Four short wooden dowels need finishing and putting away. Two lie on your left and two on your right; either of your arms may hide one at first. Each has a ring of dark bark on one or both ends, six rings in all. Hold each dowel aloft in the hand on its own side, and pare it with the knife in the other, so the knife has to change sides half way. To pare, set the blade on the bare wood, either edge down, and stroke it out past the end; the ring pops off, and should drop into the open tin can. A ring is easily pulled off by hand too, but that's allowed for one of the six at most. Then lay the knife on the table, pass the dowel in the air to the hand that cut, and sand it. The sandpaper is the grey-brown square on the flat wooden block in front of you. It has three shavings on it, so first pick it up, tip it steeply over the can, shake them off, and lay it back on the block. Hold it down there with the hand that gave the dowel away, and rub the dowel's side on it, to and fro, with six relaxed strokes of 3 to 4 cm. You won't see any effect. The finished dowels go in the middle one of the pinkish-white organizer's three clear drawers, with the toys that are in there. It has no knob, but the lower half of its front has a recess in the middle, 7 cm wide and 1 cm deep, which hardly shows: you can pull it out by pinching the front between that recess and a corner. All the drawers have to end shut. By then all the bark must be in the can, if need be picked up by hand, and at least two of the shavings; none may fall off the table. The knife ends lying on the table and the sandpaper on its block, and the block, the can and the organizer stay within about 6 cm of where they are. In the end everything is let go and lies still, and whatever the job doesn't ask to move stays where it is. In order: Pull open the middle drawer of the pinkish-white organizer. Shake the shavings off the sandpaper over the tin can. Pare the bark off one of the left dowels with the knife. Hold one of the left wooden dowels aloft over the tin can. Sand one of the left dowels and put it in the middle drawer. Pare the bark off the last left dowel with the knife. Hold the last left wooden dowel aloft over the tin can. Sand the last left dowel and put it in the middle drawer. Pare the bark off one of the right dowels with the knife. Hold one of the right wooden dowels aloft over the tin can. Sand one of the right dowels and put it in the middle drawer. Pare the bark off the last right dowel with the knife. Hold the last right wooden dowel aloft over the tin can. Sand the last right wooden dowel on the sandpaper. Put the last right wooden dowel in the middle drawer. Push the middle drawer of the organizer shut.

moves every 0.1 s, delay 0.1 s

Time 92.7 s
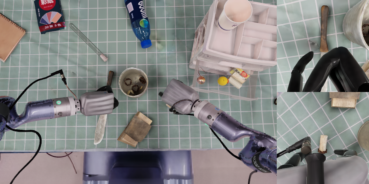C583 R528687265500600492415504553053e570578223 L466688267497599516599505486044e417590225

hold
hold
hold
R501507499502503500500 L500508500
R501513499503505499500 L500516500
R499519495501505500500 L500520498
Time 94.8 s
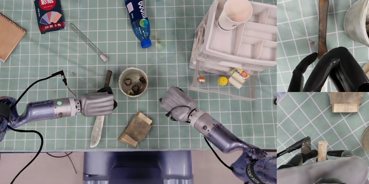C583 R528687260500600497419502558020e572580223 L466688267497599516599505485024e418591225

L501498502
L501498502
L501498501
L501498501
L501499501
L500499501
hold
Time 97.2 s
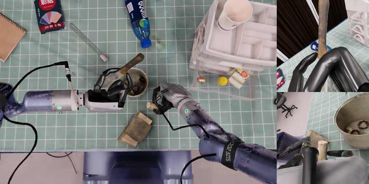C583 R509681258427556461495553585020e565568224 L489644282541518590579542456024e418586226

R495485508485520515490 L524474492523510497490
R497484509485519515490 L526475489522509497490
R500483511486519516490 L523480489518507497490
R500482513487519517490 L520486491513506498490
R500483514487519517490 L511494494506503499490
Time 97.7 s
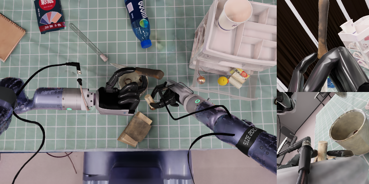C583 R508672263405524480505574567020e570568222 L500632278553483583575554463024e421586227

R498482515487519518490 L504499497
R496482516487519518490 L501502499
R495483517487519518490
R492484518488518519490
R490486517488518519490
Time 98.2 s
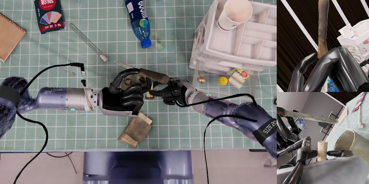C583 R505663272401491513498589546020e576573221 L501632278554481582575555463024e422586227

R489488518487518519490
R487490519487517519490
R487495518488517519490
R486498517488516518490
R488502514490513515490
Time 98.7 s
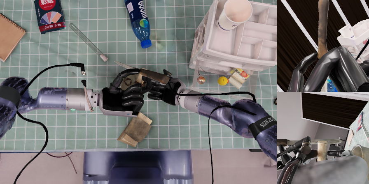C583 R499659282419468548479594527020e577582220 L501632277554481582575554463024e422586227

R489502512492510512490
R495502506495506506490
R498501501
hold
hold
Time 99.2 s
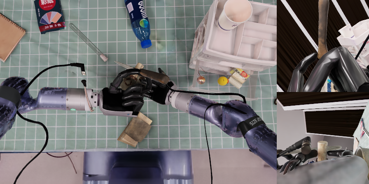C583 R496659285427464558472593523020e575587220 L501632277554482582575554463024e422586227

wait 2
L504503498
R500501500500501500490 L508506496
L511507494
L511507494
L503503490
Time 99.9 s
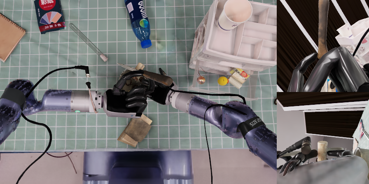C583 R497660285427464559473593523020e576587220 L504634277553481583576555464024e422587227

R498498500 L496501484
R498498501 L492500481
R500499501 L491501482
R500499501 L487498487
L484494493
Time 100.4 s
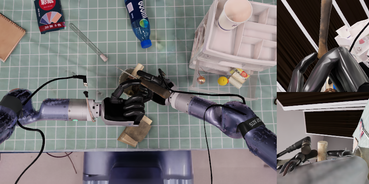C583 R495659285427463558471593523020e576587220 L501634269554482582575554463024e419584226

R502501500 L488494499
R502502500 L495497501
hold
hold
hold
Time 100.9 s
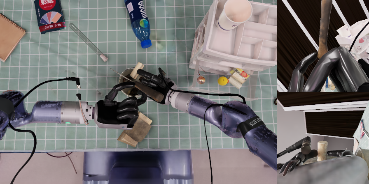C583 R496659285428463558472593523020e576587220 L498633269554482582576554463024e416583225

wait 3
R500499498504497496490 L490503498496497497490
R501497496508494491490 L481507497491493495490
R501496495513491486490 L471512495485488492490
R499495495516488483490 L465513495482485490490
R498496495517488481490 L462516494480483489490
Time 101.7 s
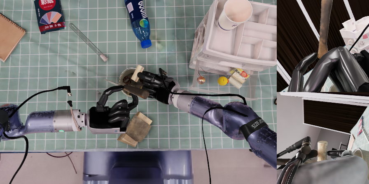C583 R496659282415470542485592536020e577584220 L487637267539493592586539466024e409586221

R497497496519488481490 L461516494480481488490
R496499496520487481490 L462516493480481488490
R497501496520487481490 L463517492479481488490
R496501496520488482490 L463517491480481488490
R495500495520488483490 L463518491480481488490
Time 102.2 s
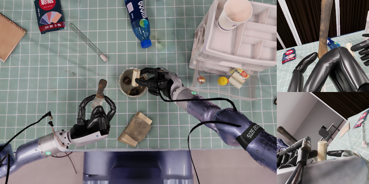C583 R495660279401492512502575566020e577579220 L467646263508522597599511489024e397593211

R496500495520488483490 L463519491480481487490
R497502495521488482490 L464520490481481487490
R497501495521487482490 L465521489481480488490
R495501493521487483490 L465521489481480488490
R496502492522487484490 L465521489481480488490
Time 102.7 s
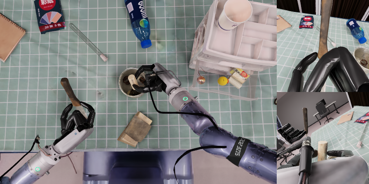C583 R493661276403523492503544590020e576580221 L448656257484555582596490525024e389598200

R497503492522487484490 L465521489482479488490
R499502492521488484490 L465522489483478488490
R499502491522488484490 L465522488483478489490
R497501490522487484490 L467523487483479488490
R497501489522487485490 L468524486484478488490
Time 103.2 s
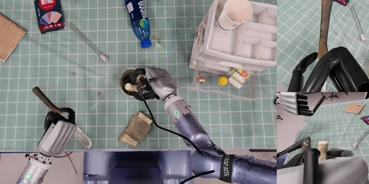C583 R493663271417555486487506599020e574584221 L430668251473581552576485563024e384600190

R498500490522488485490 L467525486484477490490e493502482
R498501489522488485490 L469525485484477489490
R499500488522487485490 L472526484485477489490
R499499487522487486490 L472526485486477490490
R499499486522487486490 L479527486487477490490
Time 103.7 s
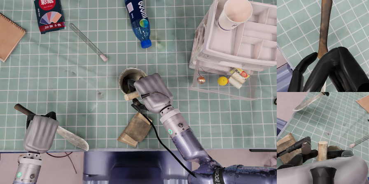C583 R493663265438579497462473589020e571589222 L412681243475595516540495591024e382602184

R499499486522488486490 L484527488487477491490
R500499487522488486490 L493530492491484493490
R500499487521488487490 L498531496495491496490
R501499489517490490490 L502527498498497498490
R501499491514493492490 L502521500
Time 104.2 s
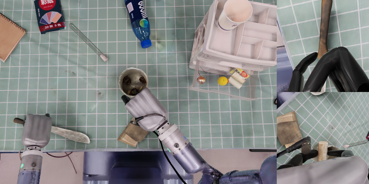C583 R493663258457588518437456563020e568594222 L407696239483598498516505599024e384607183

R501499496508497496490 L503511501
R499500498 L503504500
L503501500
L502501500
L502501500
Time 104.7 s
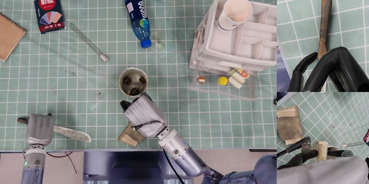C583 R493663257459588524433454558020e567596222 L408699239483599498517505598024e386610183

L502501500
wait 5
L500499500500500500525
L500499500500500500525
L500500500500500500515
L500500500500500500505
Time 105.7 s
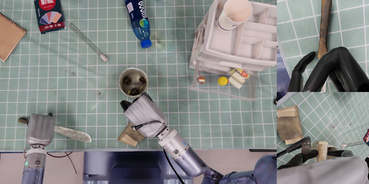C583 R493663257459588524433454558020e567596222 L408699239483599498517505598035e386610183

hold
hold
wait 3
L501487500500501498536
L502474500500501497536
L508474502500505489518
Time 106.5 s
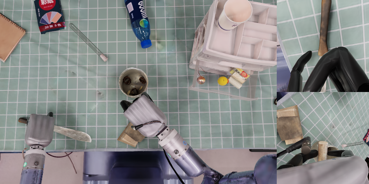C583 R493663257459588524433454558020e567596222 L409694239485599498518505598066e384605183

L515481504501510481505
L520485505499513480500
L524489505497513479500
L529490509496513480500
L530491512496513482500
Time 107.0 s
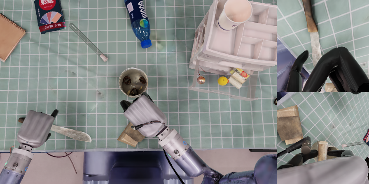C583 R493663257459588524433454558020e567596222 L422686242527596495535495593068e378589184

L534491513494511483500
L534491513493511485500
L536489514493510485500
L536489514492510486500
L538488514491509486500
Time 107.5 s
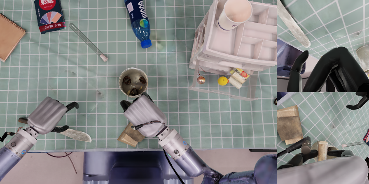C583 R493663257459588524433454558020e567596222 L442680250556579476548493588068e382584194

L539488514491510487500
L542486513489510487500
L544484513489510487500
L546482513489510487500
L548481512488510487500
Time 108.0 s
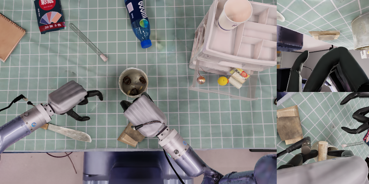C583 R493663257459588524433454558020e567596222 L465671257570553452558496581068e395583212

L549479510487510488500
L550478508487510488500
L542481505489509490500
L533486503492507493500
L516494500496504497500
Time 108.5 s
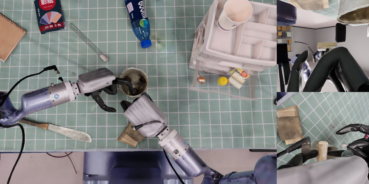C583 R493663257459588524433454558020e567596222 L487660262570524433569500573068e412587223

L505499499
L499502500
hold
hold
hold
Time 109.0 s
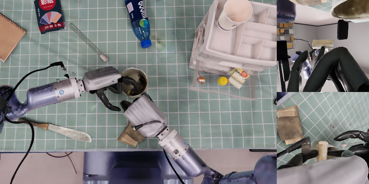C583 R493663257459588524433454558020e567596222 L488659262569524432570500571068e415589224

hold
L504504496
L508508493
L509509491
L508508493
L505504496500499500460
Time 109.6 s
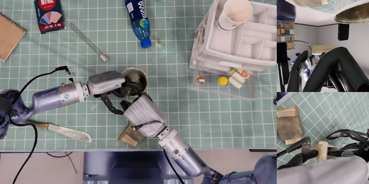C583 R493663257459588524433454558020e567596222 L491663259569524432570501571068e415590224

L502501499500499500460
L500499501500500500460
L499499502500500500460
L499499502500500500460
L499499502500499500460
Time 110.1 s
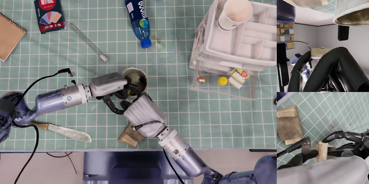C583 R493663257459588524434453558020e567596222 L492663258569523432570501571049e415590224

hold
hold
hold
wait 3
R500500500499500499529
R500500500499500499529
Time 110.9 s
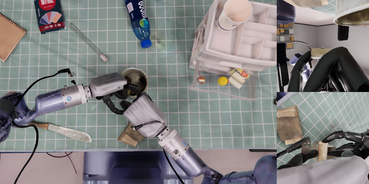C583 R493663257459588523433454558021e567596222 L492663258569523432570501571049e415590224

R501500500500500500516
R499498500500499501505 L501501498
L501501498
hold
hold
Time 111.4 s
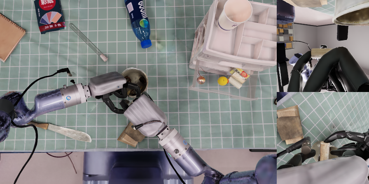C583 R493663258460589523433454559035e568595222 L492663259570524432569501572049e415590224

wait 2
R502491494499501501500
R505482488498502501500
R509488487491508505500 L501506497504498503490
R511499488485514509500 L501512495507495507490
R514509486482517510500 L501512495506492509490
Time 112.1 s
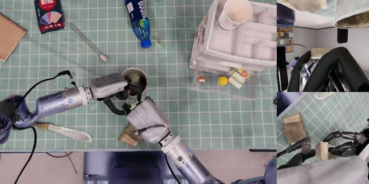C583 R496659252456588516442458570035e571594221 L492666257569532435568500573049e412589223

R514513485480518511500 L501512496507491509490
R514516484479518511500 L502512495506492508490
R514518485479518511500 L502510495504493507490
R515519484479518510500 L503508496504494507490
R515520484479518510500 L504507495503495507490
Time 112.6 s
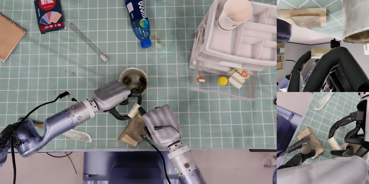C583 R504668244444583500474482595035e577601215 L493673255568554450560499580049e405588219

R514520483479518511500 L507508493503495506490
R513521483479518510500 L508509492504496507490
R510520483480518510500 L509511490505495509490
R508520483480519511500 L510513490507495512490
R501521484481519511500 L512515487508493515490
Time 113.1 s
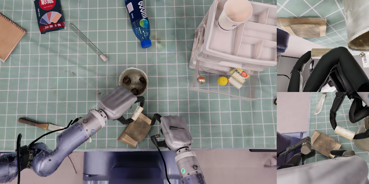C583 R510678236428569493507518598035e581607209 L496679251559571462555499584049e413590222

R495521486483519510500 L513515486510493518490
R488519492487516508500 L512514485510493519490
R485518499490514506500 L510513487511493519490
R486516505495508504500 L507515491508495513490
R489516507498502502500 L505519494504497507490
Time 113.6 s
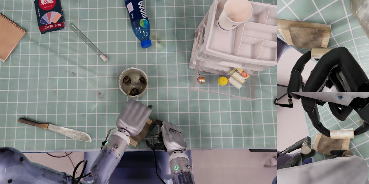C583 R505688233419558499527540588035e578615205 L502686245536591481546500589049e438596227

R495513503 L498517498502498504490
R499510498 L497513496
R502509495 L495510496
R503510495 L494508496
R502506497 L496504498
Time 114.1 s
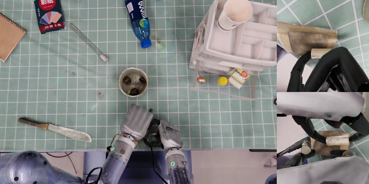C583 R504693233418557499527540588035e577617204 L501692244533593483545500589049e444602224

R501504497 L498502500
R502504497 L498502500
R502504497 L498502500
R502504497 L498502500
R502504497 L498502500
R502504497 L498501500
R502504497 L498501500
R502504497 L498501500
R502504497
R502504497
R502504497
R502504497
R502504497 L498502500
R502504497 L498503499
R502504497 L498503499
R502504497 L498502499
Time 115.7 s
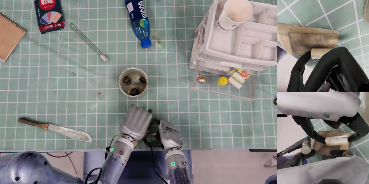C583 R504693233418557499527540588035e577618204 L501692244534593484545499589049e443603224

R502504497 L498502499
R502504497 L498502499
R502504497 L498502499
R502504497 L498502499
R502504497 L498502499
R502504497 L498502499
R502504497 L498502499
R502504497 L498502499
R502504497 L498502499
R502504497 L498502499
R502504497 L498502499
R502504497 L500500501
R502504497 L501497503
R502504497 L499498503
R502504497 L497499503
R502504497 L494500505
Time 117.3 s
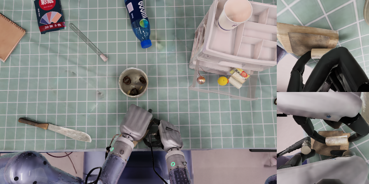C583 R504693234418557499526539588035e577618204 L501692244534593483545500589049e443602224

R502504497 L491500507
R502504497 L489500509
R502504497 L487500510
R502503497 L487500510
R503503497 L487500510
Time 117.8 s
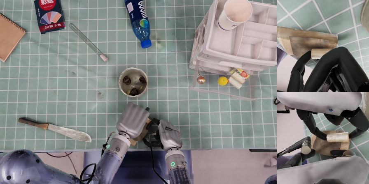C583 R504693234418557499526539588035e577618204 L497693246534592482545500589050e440601225

R503504497 L489499509
R502504497 L489499509
R502504497 L496499504
R503503497 L502499499
R503503497 L505499496
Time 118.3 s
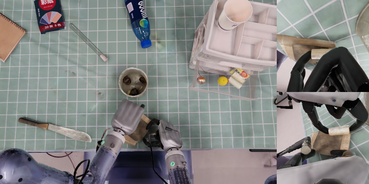C583 R504693234418557499526540588035e577618204 L494693248533593483544500590050e437600225

R503504497 L508499493
R502504497 L510499491
R502503497 L512499490
R503503497 L513499489
R503503497 L513499489
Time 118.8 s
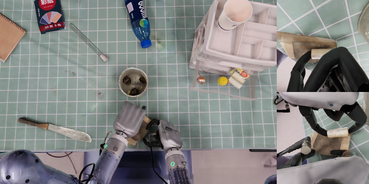C583 R504693234418557499526540588035e577618204 L496693246532593485544500590050e440602224

R502504497 L512499490
R502504497 L513499489
R502503497 L507499494
R502503497 L500500500
R502503497 L497499503
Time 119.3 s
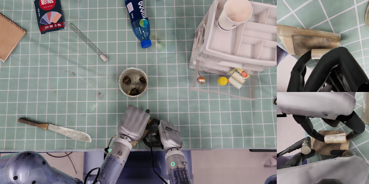C583 R504693233418557499526540588035e577618204 L499693243533593484544500590050e441603224

R502503497 L494499504
R502503497 L492499506
R502504497 L491499508
R502504497 L490500508
R502503497 L490500509
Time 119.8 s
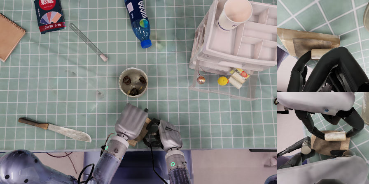C583 R504693234418557499526539588035e577618204 L496693245534592482545500589050e439602225

R503503497 L492499508e499495502
R503504497 L490499508e499494502
R502504497 L490499509
R502503497 L492499507
R503503497 L495499505
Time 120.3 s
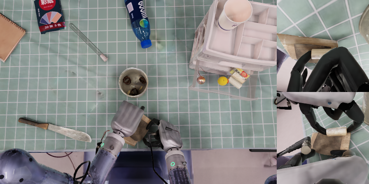C583 R504693234418557499526539588035e577618204 L494693247534592482545500589050e437600225

R503504497 L497499504
R502504497 L498499503
R502503497 L498499503
R503503497 L498499503
R503503497 L498499503
R502503497 L499499502
R502504497
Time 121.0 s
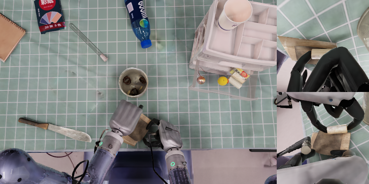C583 R504693234418557499526540588035e577618204 L492693247533593483545500590049e437600225

R502504497
R503503497
R503503497
R502503497
R502503497
R502503497 L504500497
R502503497 L506501494
R502503497 L508501492
R502503497 L509501491
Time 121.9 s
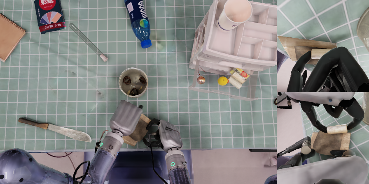C583 R504693234418557499526540588036e577618204 L493693247533593484544500590049e438601225

R502503497 L510501490
R502504497 L509500490
R502504497 L509500490
R503503497 L509500491
R503503497 L510500491
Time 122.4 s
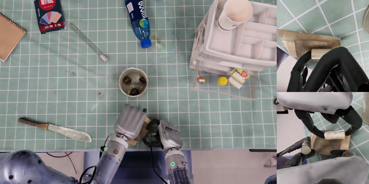C583 R504693234418557499526539588036e577618204 L497693244533593484544500590049e441603224

R502503497 L510500491
R502504497 L503501496
R502504497 L496501501
R502503497 L493501504
R502503497 L491501506
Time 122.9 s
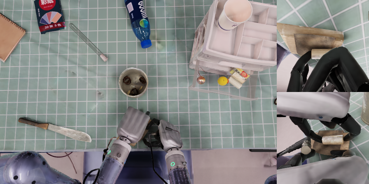C583 R504693234418557499526539588036e577618204 L498693243534593483545500589049e441603224

R503504497 L490501506
R502504497 L490501506
R503503497 L490501506
R503504497 L491500505
R502504497 L491500506
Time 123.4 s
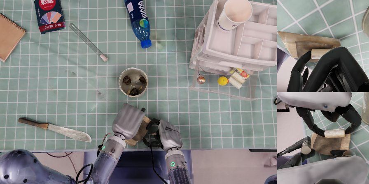C583 R504693234418557499526539588036e577618204 L493693245533593484545500589049e438601225

R502503497 L492500506
R503503497 L498501500
R503504497 L504501494
R502504497e497498504 L507501491
R502503497e497498504 L509501490
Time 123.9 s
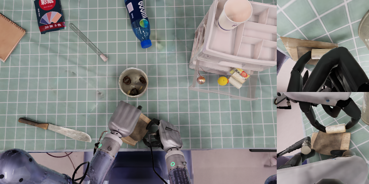C583 R504693234418557499527540588036e577618204 L492693246533593485544499590050e437601225

R503503497 L510501490
R503504497 L510501489
R502504497 L509501490
R502503497 L509501490
R503503497 L510501489
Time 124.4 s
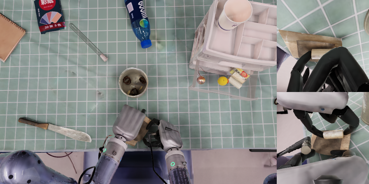C583 R504693234418557499526540588036e576617205 L495693243533593485544499590050e440603224

R503504497 L511501488
R502504497 L505501493
R502504497 L497501500
R502503497 L494501502
R502503497 L491501504
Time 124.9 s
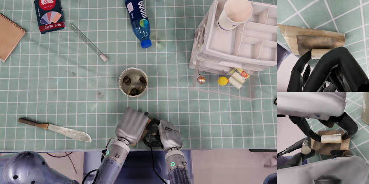C583 R504693234418557499526540588036e576617205 L497693242534593484545500589050e441603224

R502504497 L491501505
R502504497 L491501506
R503503497 L491501506
R503503497 L490501506
R502504497 L491500506
